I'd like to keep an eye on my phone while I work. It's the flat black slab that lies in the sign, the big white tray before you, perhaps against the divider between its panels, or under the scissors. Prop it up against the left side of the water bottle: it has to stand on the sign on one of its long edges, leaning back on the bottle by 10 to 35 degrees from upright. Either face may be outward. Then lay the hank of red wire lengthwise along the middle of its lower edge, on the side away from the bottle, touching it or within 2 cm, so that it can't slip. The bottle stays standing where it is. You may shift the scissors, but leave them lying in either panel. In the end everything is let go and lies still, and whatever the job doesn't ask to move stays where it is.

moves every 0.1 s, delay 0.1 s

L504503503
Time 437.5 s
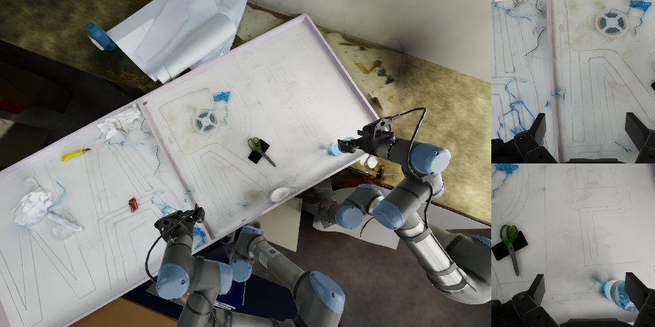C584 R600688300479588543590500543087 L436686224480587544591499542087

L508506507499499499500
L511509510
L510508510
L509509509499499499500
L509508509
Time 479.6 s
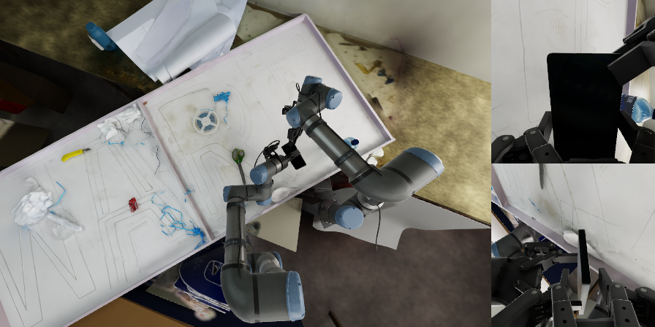C584 R555738301484563424566564539035 L560743289566564539555423533075

R500501497
R499501497
R499501496
R499501496
R500501497
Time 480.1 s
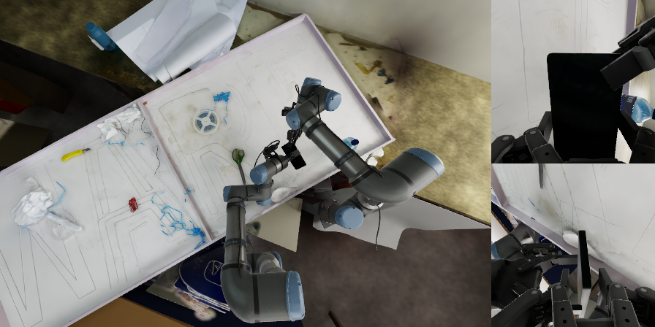C584 R555739299484563424566564539035 L560743289566564539555423533075

R499501498
R499501497
R499501497
R499501497
R499501497
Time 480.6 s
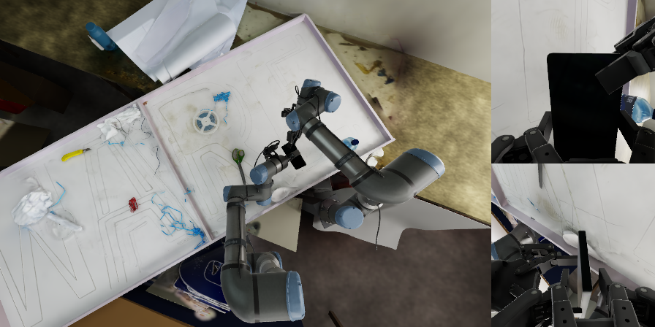C584 R555740299484563424566564539035 L560743289566564539555423533075

R499501497
R499500497
R499500498
R499501497
R500501497
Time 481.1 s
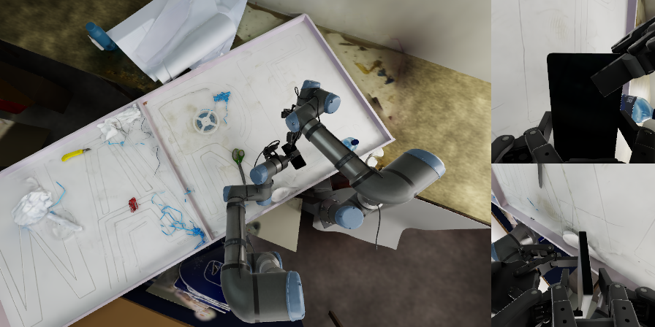C584 R555741298484563424566564539035 L560743289566564539555423533075

R500500498500500500464
R500499499500500500464
R499499500500500500466
R500499500500500500484
R500499500500500500489
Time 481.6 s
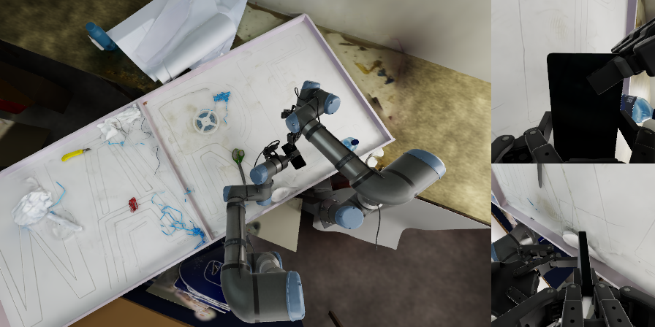C584 R555741297484563424566564539010 L560743289566564539555423533075

R500499499500500500489
R500499499500500500489
R500500499
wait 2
R499499500
R499499500
R499499500
R500500499
hold
L500500499500500499514
L500500500500500499512
L500500500500500499512
L500501500500500500506
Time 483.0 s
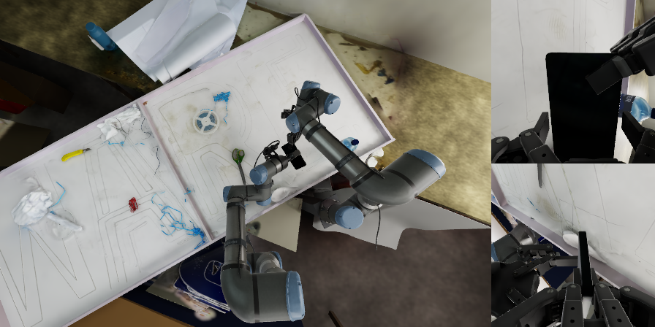C584 R555741297484563424566564539010 L560742289566564539555423533084

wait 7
L496496498
L492492495
L491491495
R503501503500501499490 L491491495
R507502505 L490491495
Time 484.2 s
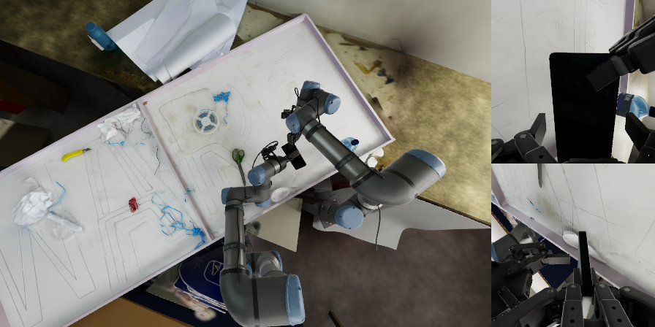C584 R555741297484563424566564539010 L558740287566564539555423533087

R511503507501501498490 L489489493
R512504507 L489488493
R511505506501500498490 L490489494
R512505506501501498490 L491491495
R514506505 L492493495
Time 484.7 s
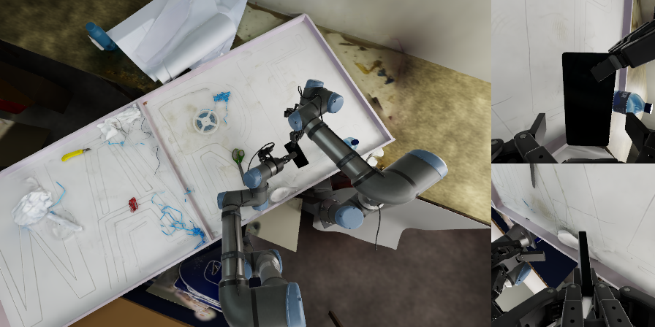C584 R559742300485564425568562539010 L553736285566564539555423533087

R516507505501501498490 L492493495
R516506504501501498490 L492493495
R516506504502501497490 L492493495
R516505504502501497490 L492493495
R516505504502501497490 L492493495
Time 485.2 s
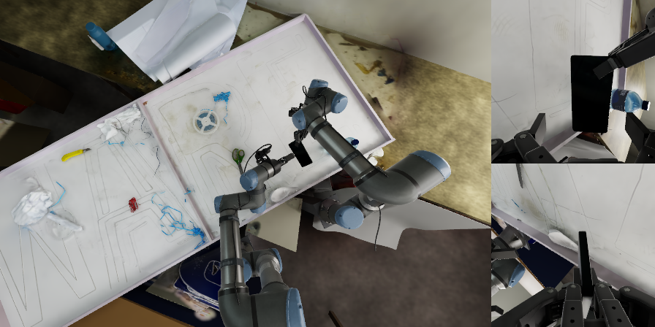C584 R566744301486566426571559539010 L550733283566564539555423533087

R512504503 L494495497
R512504502 L494495497
R513505501501500499490 L494495496
R516506501501501498490 L492493495
R516506501501501497490 L492494495
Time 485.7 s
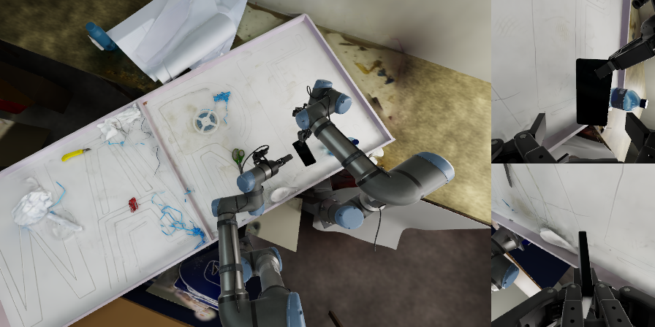C584 R572747302487568428573556540010 L546731281566564539555423533087

R516506501501501497490 L492493495
R517507500 L492494495
R517507500502501498490 L492493495
R513505501 L493495496
R512504501501501498490 L494495496
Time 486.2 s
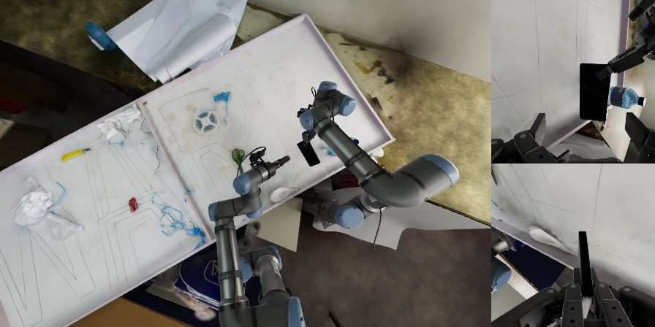C584 R579750302488570429575553540010 L543728279566564539555423533087

R513505501501501498490 L493495496
R516506500 L492494495
R517506501501501498490 L492494495
R517506501501501498490 L492494495
R516507501501501497490 L492494495
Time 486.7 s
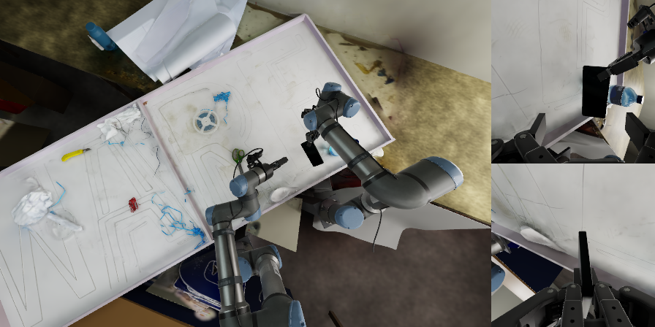C584 R585752303489571430577550540010 L540727277566564539555423533087

R516506500502501497490 L492493495
R512505500 L494495496
R513505501 L494495496
R513506501501500498490 L493494496
R516508501 L492493495
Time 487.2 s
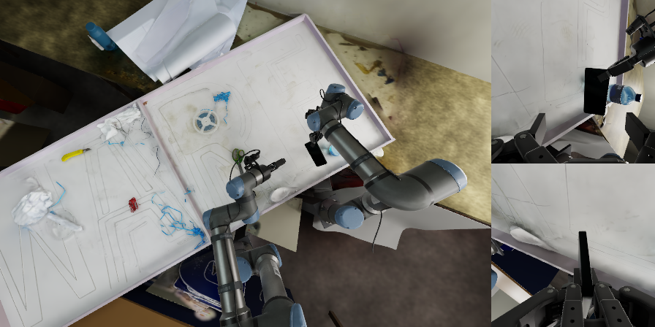C584 R591754303491573432579547540010 L536724275566564539555423533087

R516508501501501497490 L492493495
R516507501 L492493496
R516508501501501497490 L492493496
R516508501 L492493496
R512506501501501498490 L494494496
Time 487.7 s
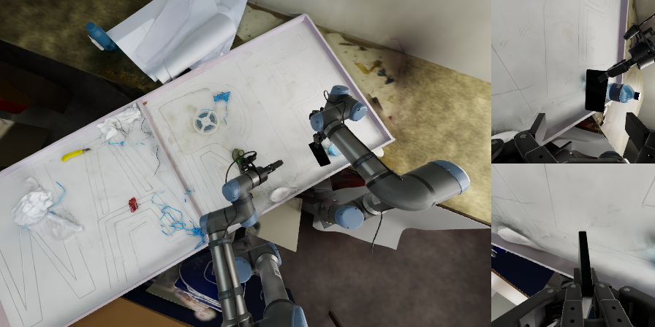C584 R597758303493574433581544540010 L533722273567564539555423533087

R511507501501501498490 L493494497
R511509502 L493494496
R513511503502501498490 L492493496
R512511503 L493493495
R511511502501501498490 L493494496
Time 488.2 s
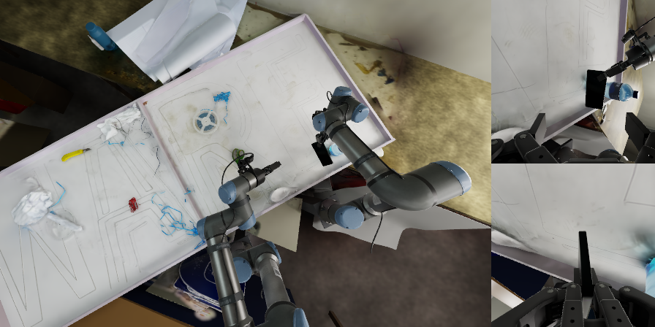C584 R603762304494576435583540540010 L530720271567564539555423533087

R511509502501501498490 L493494496
R510509501 L494494497
R509508501501501498490 L495495498
R508507501 L495495498
R506507501 L496496498
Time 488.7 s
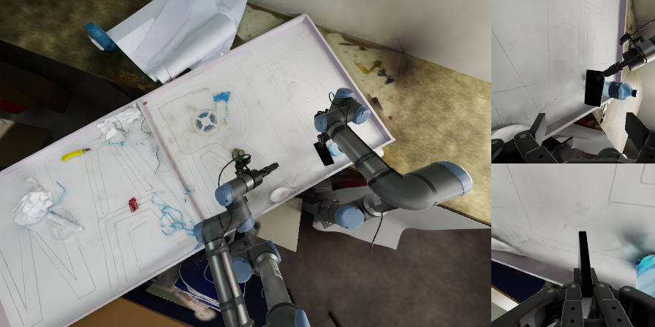C584 R607765305495577437584538539010 L527718269567564539555423533087

R505506501500500499490 L496496498
R505506501 L497497498
R506506501 L497496498
R505506501500500498490 L497496499
R504506501 L497496499
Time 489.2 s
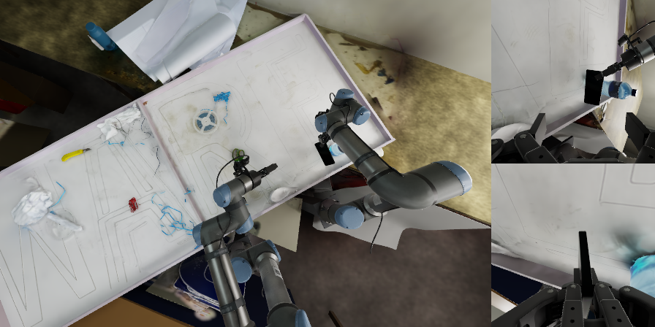C584 R609767305496577437584537539010 L526717268567564539555423533087

R504506501 L497497499
R503505501 L498497499
R504504501 L498497499
R503504500 L498497499
R503504500500501499490 L498497499
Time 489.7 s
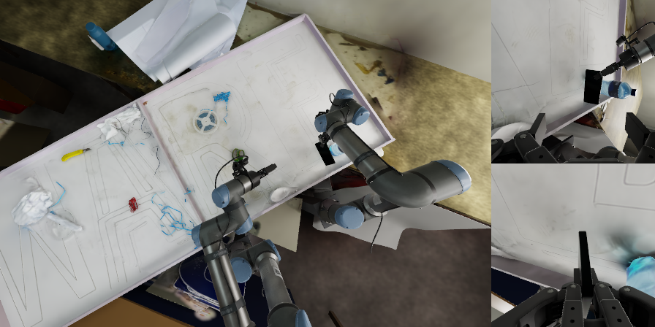C584 R610768306497578437585535540010 L525716268567564539555423533087

R503504500 L499498499
R503504501 L499498499
R503504501 L499498499
R502504500 L498498499
R503503500 L498498499
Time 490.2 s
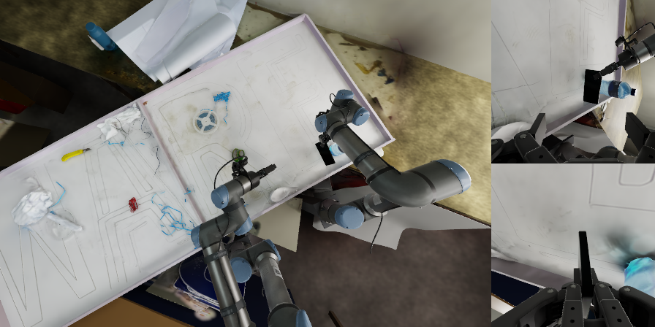C584 R611769306497578437585535539010 L524716267567564539555423533087

R503503500 L498498500
R503504501 L499498500
R503504501500500499490 L499498499
R503504500 L498498499
R502503500 L498498499
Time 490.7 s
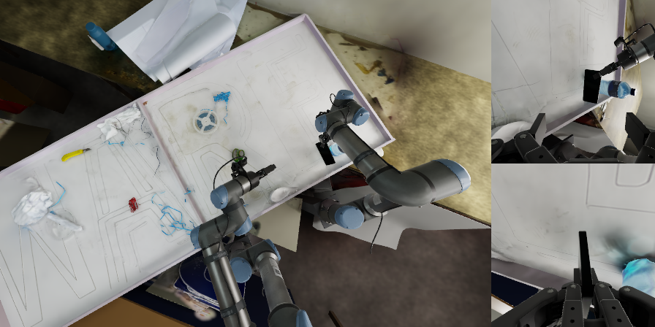C584 R612771306497578438586534539010 L524715267567564539555423533087

R501502500
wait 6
R501501500
R502501501
R502501501
R502501501
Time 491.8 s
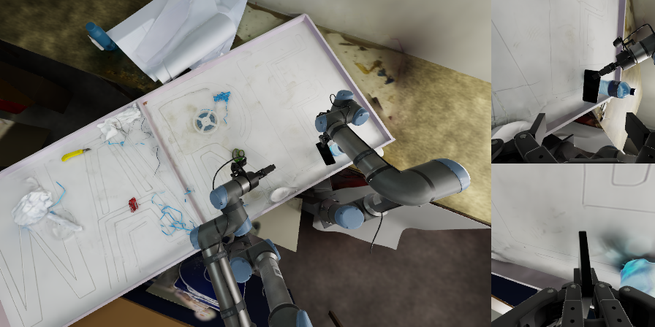C584 R612771306498578437586534539010 L523715267566564539555423533087

R502501501
R503502501
R502502501
R502502501
R501501500
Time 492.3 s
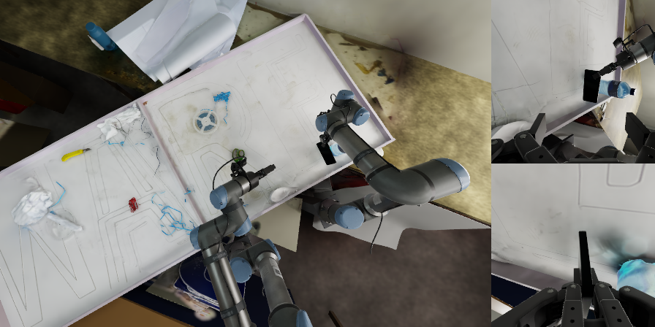C584 R613772307498578437586534539010 L523715267566564539555423533087

R502501501
R502501501
R503502501
R502502501
R502502501
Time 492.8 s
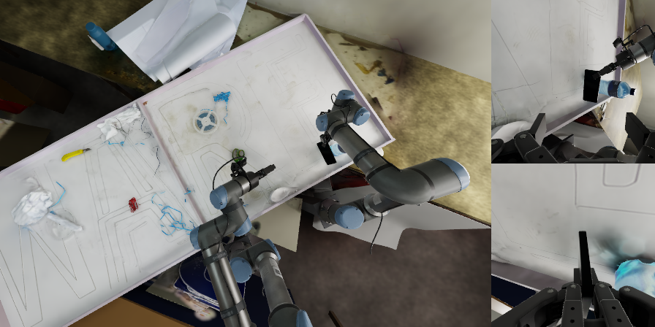C584 R614772307498578437586534539010 L523715267566564539555423533087

R502502501
R502501501
R502501501
hold
R502501501
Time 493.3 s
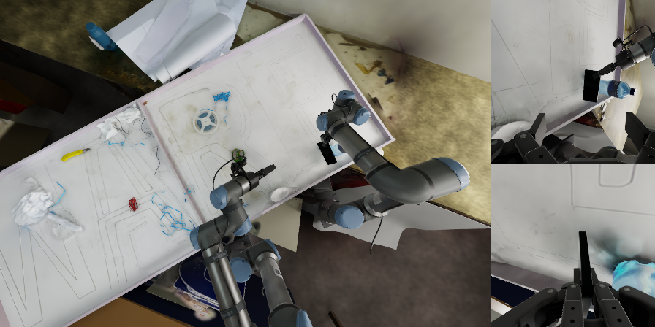C584 R615773307498578437586534539010 L523715267566564539555423533087

R502502501
R502502501
R502502501
R502501501
R502501501
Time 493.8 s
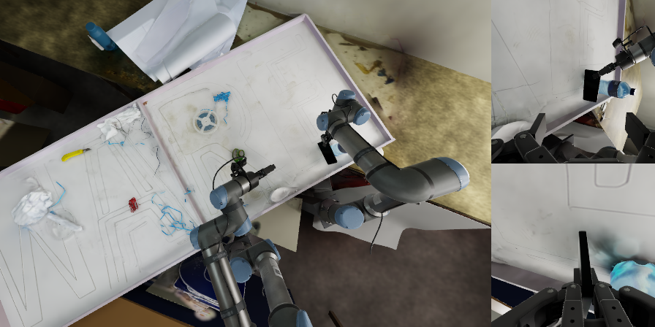C584 R616774308498578437586534539010 L523715267566564539555423533087

R501501501
R502502501
R502502501
R502502501
R502501501
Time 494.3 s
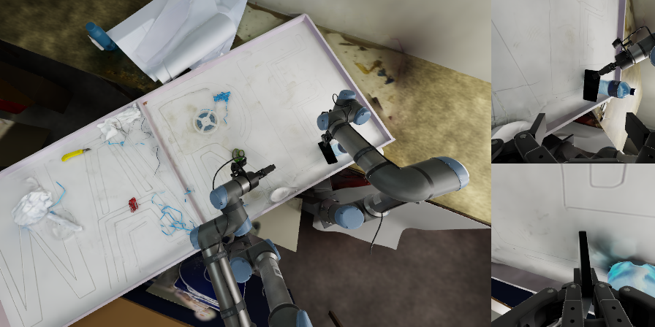C584 R617774308498578437586534539010 L523715267566564539555423533087

R502501501
R502501502
R502501501
R502501501
R502502501
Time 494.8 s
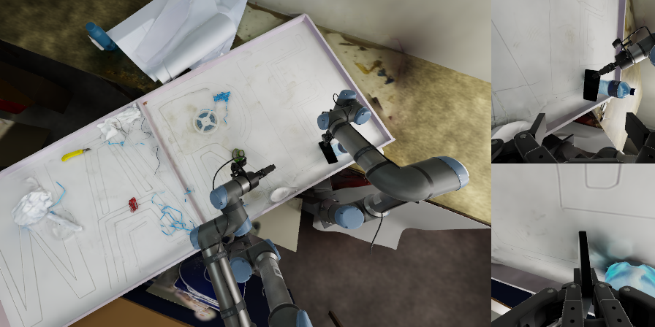C584 R618775309498578437586534539010 L523715267566564539555423533087

R502502501
R502502501
R502501501
R502502501
R502502501
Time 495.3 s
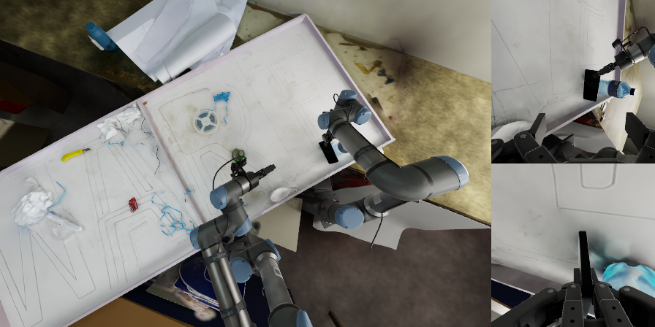C584 R619775309498578437586534539010 L523715267566564539555423533087

R501501501
R501501501
R501502501
R501503500
R501503500
R501503500
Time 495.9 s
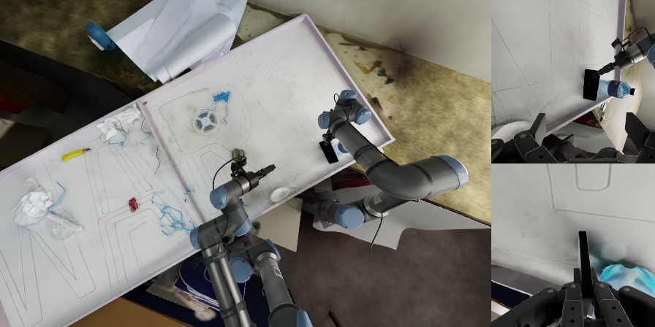C584 R619776309498578437586534539010 L523715267566564539555423533087

R502503500
R501502500
R501502500
R500503500
R500503500
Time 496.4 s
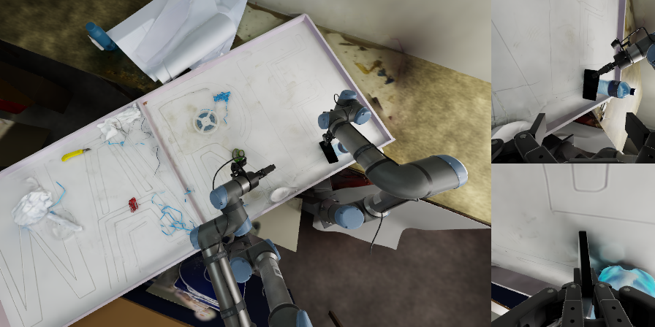C584 R620777310498578437586534539010 L523715267566564539555423533087

R500500500
hold
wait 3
R500500500500500500514
R500500500500500500506
R500500500500500500506
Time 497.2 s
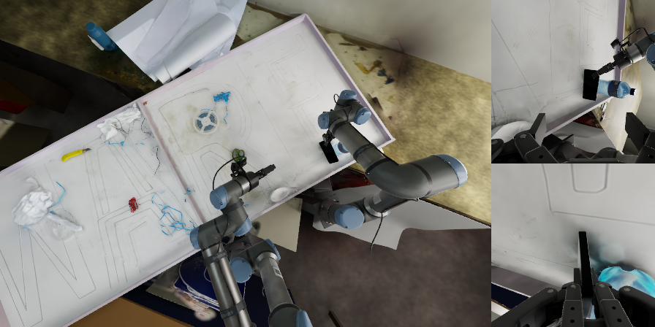C584 R620777310498578437586534539015 L523715267566564539555423533087

hold
hold
hold
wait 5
R500500500500500500516
R500500500500500500516
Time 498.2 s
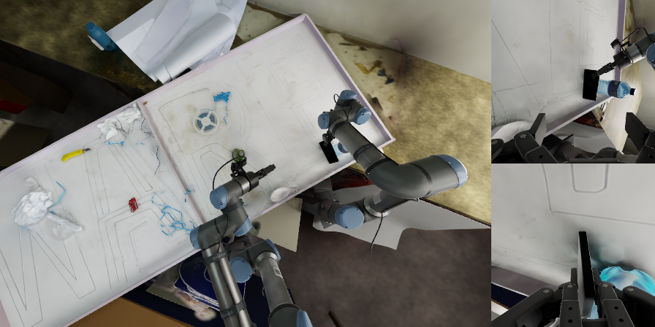C584 R620777310498578437586534539017 L523715267566564539555423533087

R500500500500500500514
hold
hold
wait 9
R500498502 L495502499
R500496504 L489503498499500501500
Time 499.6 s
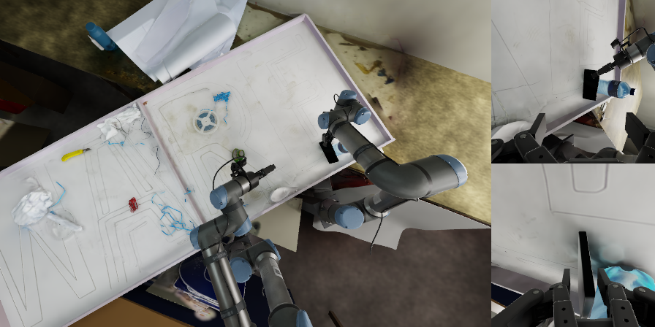C584 R620777310498578437586534539032 L523715267566564539555423533087

R500495505 L485504496
R500495504 L485504496498501502500
R500495504 L485504497
R501495504 L485504497
R501495504 L484504497499501501500
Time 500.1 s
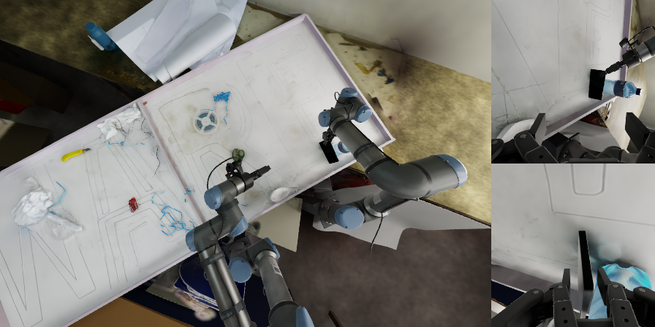C584 R620775312497578437586534539032 L516717265566566537556425534087

R501494504 L484504497
R500494505 L484504497498501502500
R500494505 L485505496
R500495504 L485504496
R500495503 L486504497499501501500
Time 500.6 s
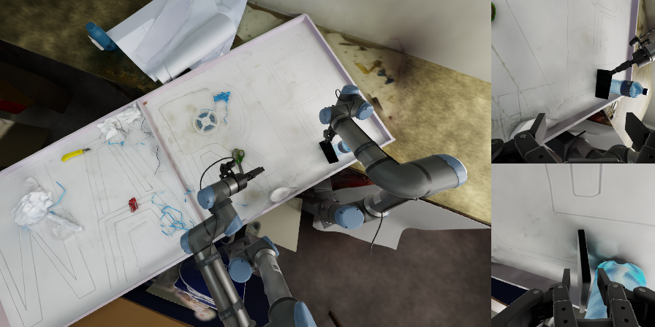C584 R620772314497578437586534539032 L509719264565568535558426534087

R500495504 L486504497
R500493506 L485504497
R501492507 L484504497499500501500
R501492507 L484504497498501501500
R501492506 L485504497
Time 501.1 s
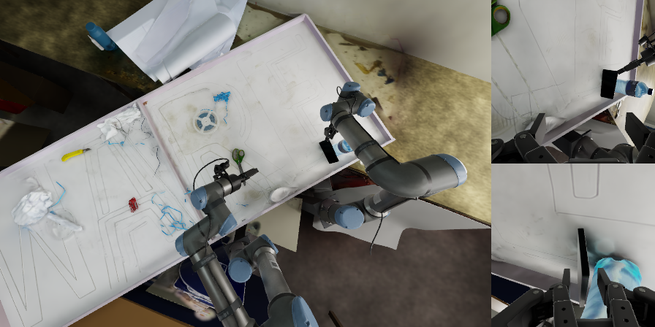C584 R620769317497578437586534539032 L502720262564569534560428535087

R500492506 L484504497499501501500
R500492506 L484504497
R500493506 L486504497499501502500
R501493506 L486504497
R501492507 L486504497498501501500
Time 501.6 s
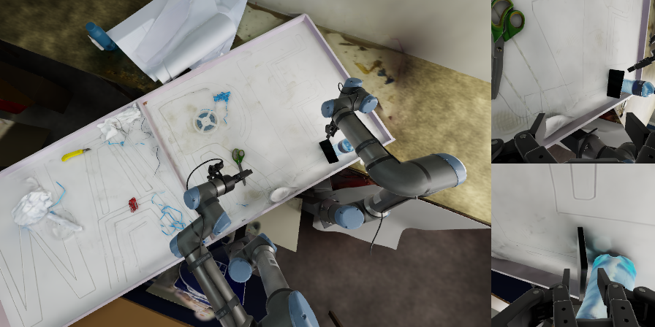C584 R620766319497578437586534539032 L496722261563571532562429535087

R501491508 L484504497
R501490508 L484504496498501501500
R502490508 L484505496
R502491508 L484505496499501502500
R501491509 L485505497
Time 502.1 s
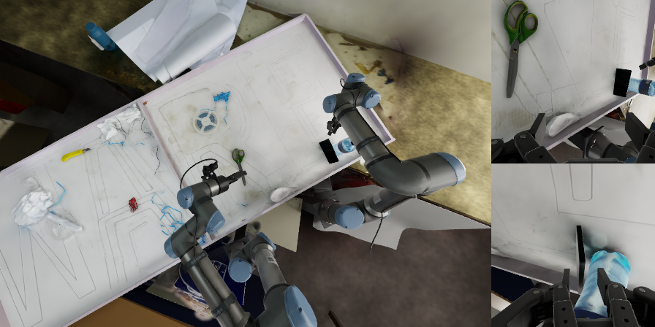C584 R621761323497578437586534539032 L489724259562572530563431536087

R501492507 L486503497499501501500
R502491508 L486503497498501501500
R503491508 L485504497
R503490510 L485505497
R503491509 L484505497499500501500
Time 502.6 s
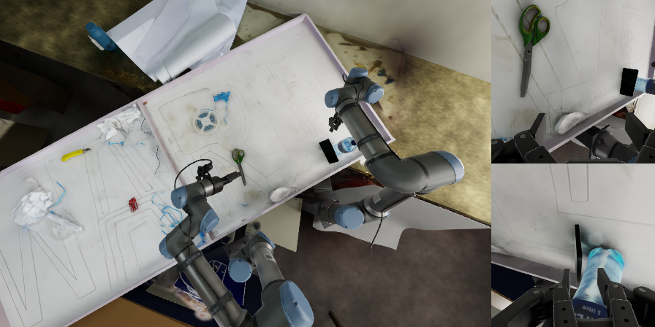C584 R622757327497578437586534539032 L482725258561574528565433536087

R504491510 L484504497
R504491510 L484504497498501502500
R504490510 L485504496
R503491508 L487504497
R503491508 L486504497499501501500
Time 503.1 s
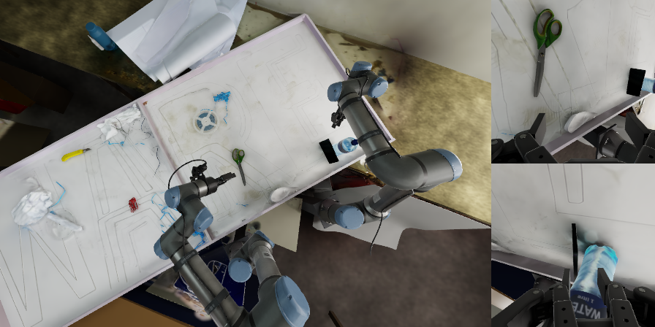C584 R623753331497578437586534539032 L476727256560576526566435537087

R503492509 L485504497
R504491510 L484504496
R504491510 L484504496499501501500
R504490510 L484504497
R503490510 L484504497498501501500
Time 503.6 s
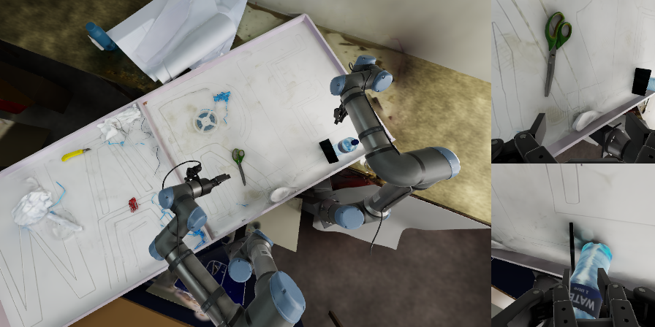C584 R624748336497578437586534539032 L469729255559577524568437537087

R504490510 L485505497
R503492508 L487504497498501501500
R503493507 L486504497
R502494506 L485504497499501502500
R502494506 L484504496
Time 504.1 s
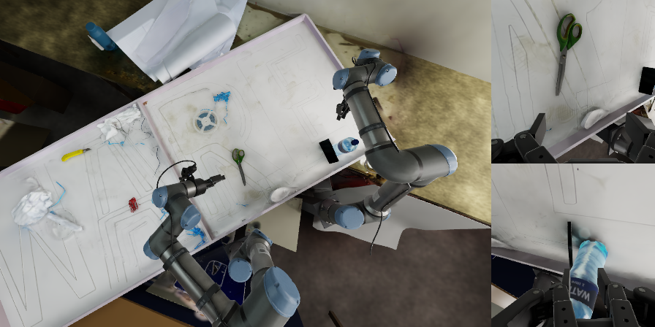C584 R626744340497578437586534539032 L462730253558579522569439537087

R502495506 L484504496499501502500
R502495506 L484504497
R503495506 L484505497498501501500
R503494505 L484504497
R502495505 L486504497
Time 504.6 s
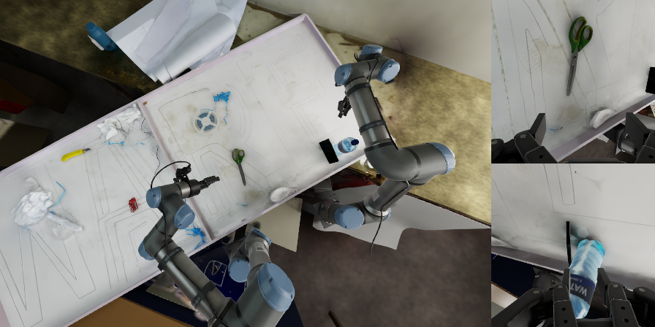C584 R627741342497578437586534539032 L455732252556580520571441538087

R501497503 L486504497499500501500
L486504497
L484504497498501502500
L484504496
L484505496
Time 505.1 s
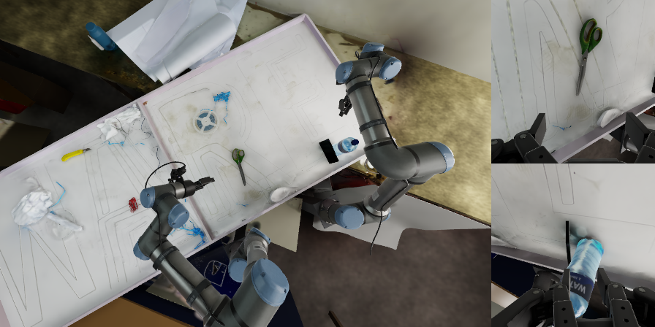C584 R627740343497578437586534539032 L448734250555582518572443538087

L484504496499501501500
L485504497
L487504497
L486505497499501501500
L485504497
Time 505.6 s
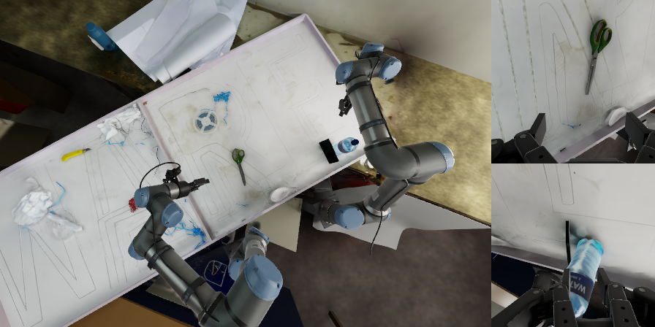C584 R627740343498578437586534539032 L442735249554583516574444538087

L484504497498501502500
L484504497
L484505497
L483505497499501501500
L484505496
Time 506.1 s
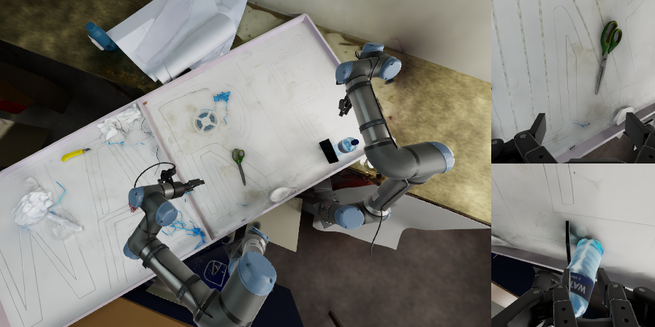C584 R627740343498578437586534539032 L435737247553584514575447538087

L486504497
L486504497499500501500
L486504497
L484504496498501502500
L484504496
